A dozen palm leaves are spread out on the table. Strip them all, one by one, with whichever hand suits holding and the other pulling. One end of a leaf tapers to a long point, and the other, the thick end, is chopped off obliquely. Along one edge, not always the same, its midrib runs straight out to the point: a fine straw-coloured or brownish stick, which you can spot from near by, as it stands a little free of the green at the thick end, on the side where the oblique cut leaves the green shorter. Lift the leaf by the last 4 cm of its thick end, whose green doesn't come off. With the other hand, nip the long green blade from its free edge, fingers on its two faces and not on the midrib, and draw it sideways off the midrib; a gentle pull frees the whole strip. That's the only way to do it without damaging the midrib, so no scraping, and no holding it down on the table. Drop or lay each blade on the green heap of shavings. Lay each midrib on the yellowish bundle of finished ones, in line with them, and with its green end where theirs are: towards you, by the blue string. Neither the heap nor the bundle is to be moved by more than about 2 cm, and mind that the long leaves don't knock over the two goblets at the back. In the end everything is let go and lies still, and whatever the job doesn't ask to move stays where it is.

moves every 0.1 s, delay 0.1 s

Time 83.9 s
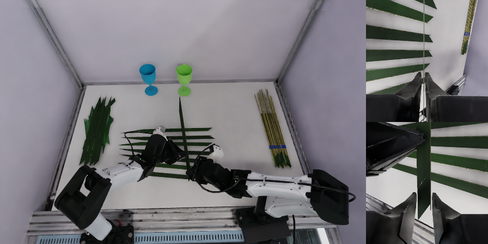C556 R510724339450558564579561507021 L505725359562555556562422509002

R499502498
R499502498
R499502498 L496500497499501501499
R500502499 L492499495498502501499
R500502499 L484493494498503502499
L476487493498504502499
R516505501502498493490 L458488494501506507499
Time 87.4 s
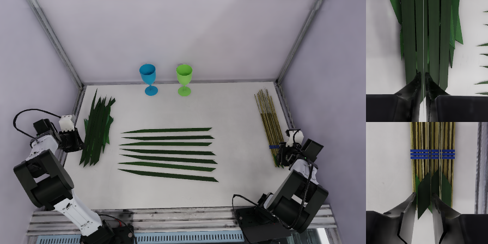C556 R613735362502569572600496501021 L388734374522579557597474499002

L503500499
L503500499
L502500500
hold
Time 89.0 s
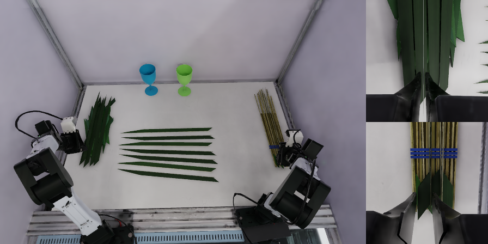C556 R613738362500571570600499501021 L389738373525580554596471499002

R498505498498500501507 L501504499499499499516
R499503499499500500505 L500502499499499500514
R499502499 L500502499
R499502499 L500502499
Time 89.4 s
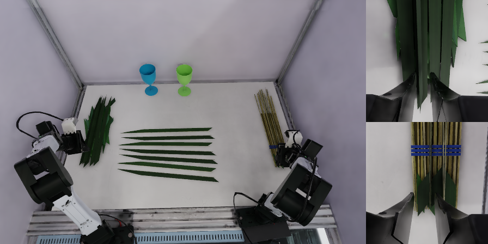C556 R613739362499573569600500501028 L389739373526581553595470499017

R499502499 L500502499
R499502499 L500502499
R498504494492501501500 L500502499499500500510
R497506488484502501500 L500502499499500500510
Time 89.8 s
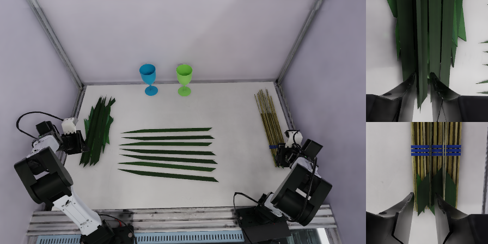C556 R613739362499573569600500501027 L389739373526581553595470499018

R495503489480501502500 L501501498499500500509
R493500491479499502500 L501499497
R485492489485494502508 L505489495498499498509
R479486486490489501508 L509480493497499497508
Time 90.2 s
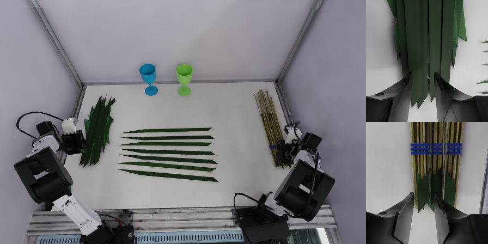C556 R613738362498580559600501502028 L389739373526581553595470499029

R464483481496480500507 L521466491497498496506
R454479479501472499500 L530451492498497496500
R443481479505465499500 L543442491501496496500
R435488476505461501500 L554438490502496497500
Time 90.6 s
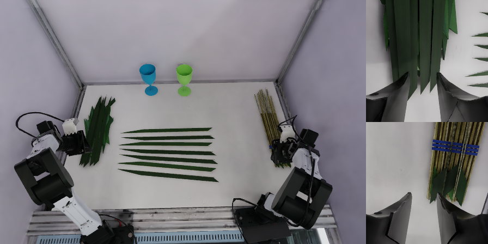C556 R605732360490582557598499518035 L394735370529582549594465503036

R429499473503460503500 L562448485501496496500
R428505472502460504500 L567463478498495493500
R428508472502461505500 L568476474495494492500
R429509470501462505500 L567480474495493492500
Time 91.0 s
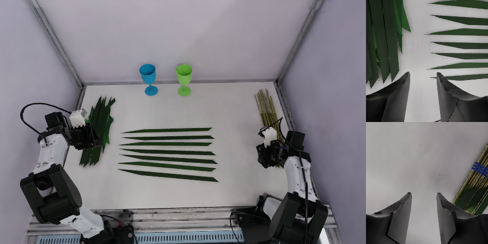C556 R588729357472578556587496549035 L409719369531579553593463501036

R428509474503463505500 L566481475495493493500
R428509477505463505500 L565480477497493493500
R426510480506464506500 L564482478497492493500
R425510484507465507500 L564485478498492493500
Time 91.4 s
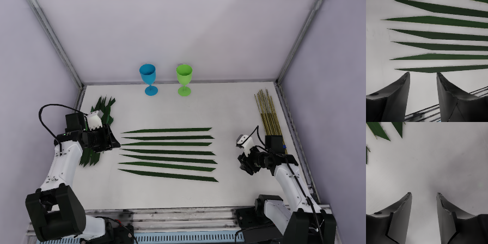C556 R564731350448575541557495582035 L434712362537578551589455504036

R426513484506468507500 L560487481498493494500
R428516484504471507500 L555488484500494495500
R443518484501479506500 L542490488501494496500
R456517487500485505500 L532493490501495498500
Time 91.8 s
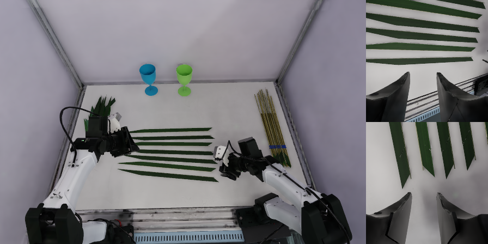C556 R541735344433571521523493597035 L454707356542577548586450505036

R474513490499492503500 L520496493502496499500
R484511491498495501500 L512497496503497500500
R493507493 L504498498503498500500
R497506493 L500498499503498501500
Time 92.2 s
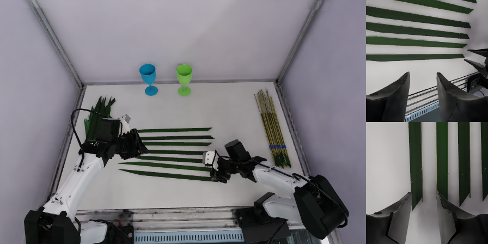C556 R532739341429570513513494599035 L462706353543577547585448505036

R500505495 L498498500503498501500
R501505495 L499498500504498501500
R501505495 L498498500504498501500
R502505494 L498498500504499501500
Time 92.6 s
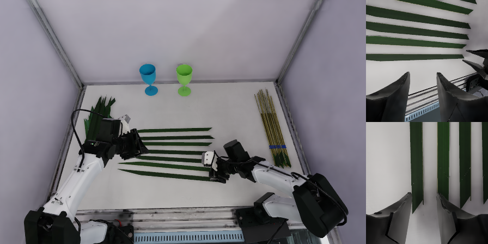C556 R531739341429569512512494599035 L462706353543577548585448507036

R502505494 L498498500503499501500
R502504496
R501502498
hold
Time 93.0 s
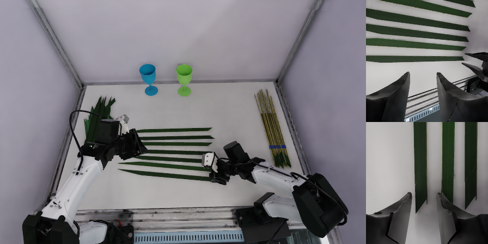C556 R532741340429570511512496599035 L462706353542575551586448506036

hold
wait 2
R500504498499500499500
R501508496497500498500
R502510495496500497500
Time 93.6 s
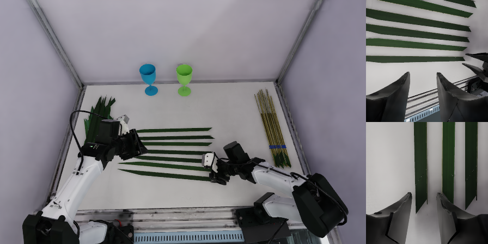C556 R532741339429570511512496599035 L462706353542575551586449506036

R503511496495500496500
R503509497496500497500
R503508497497500497500
R502506498498500498500
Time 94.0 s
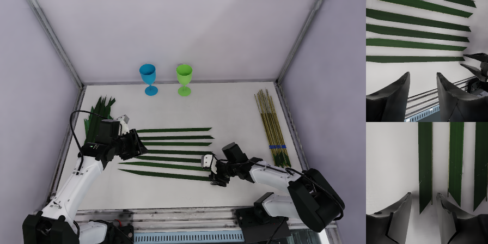C556 R532744338431572507511501599035 L462706353542575551586449506036

R502506498498500498500
R503507498497500497500
R504509497496500497500
R503507497497500497495
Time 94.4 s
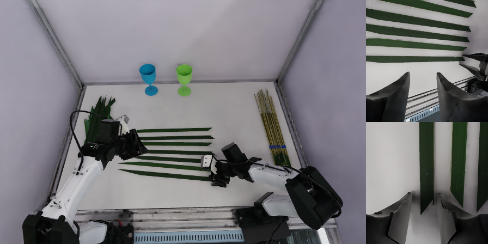C556 R532745337432573506511502599035 L462706353542575551586449506036

R504507496497500497495
R505507495496500497493
R506507494496500496493
R506507494496500496493
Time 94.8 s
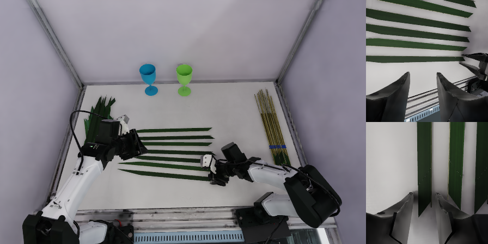C556 R532745338431572507511501599029 L462706353542575551586449506036

R507507493496500496493
R507507493496500496493
R507507493496500496493
R507507493496500496493
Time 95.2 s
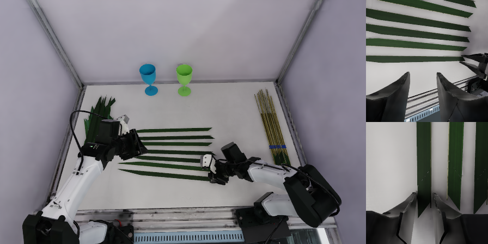C556 R531745338431572507511501599021 L462706353542575551586449506036

R507507493496500496495
R507507493496500496495
R505497494497500501506 L506499503501499498521
R503486495499500507500 L511499506502498495521
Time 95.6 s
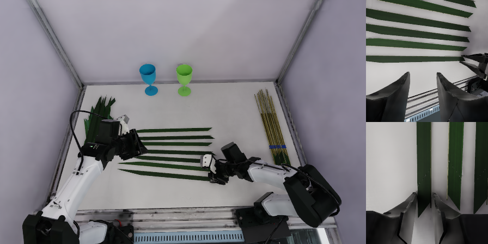C556 R531745338431572507511501599021 L462706353542575551586449506039

R501479496495512507500 L519500509503497492515
R498471500491525507500 L524502511503497490500
R489465507489536508500 L529503512503497488500
R486465512487543508500 L532503513503497486500
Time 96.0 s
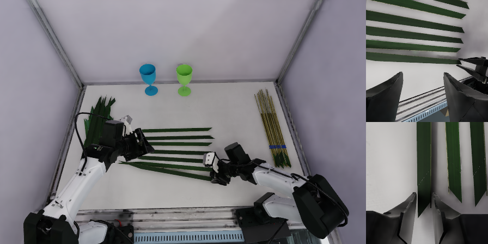C556 R532740337429570512522506597021 L467706354545572552582444506056

R481467514487545509500 L533504513503496486500
R479466519488547510500 L533505513503496485500
R476465523490548512500 L533503514504496486500
R474464525491549515500 L532503515504496486500
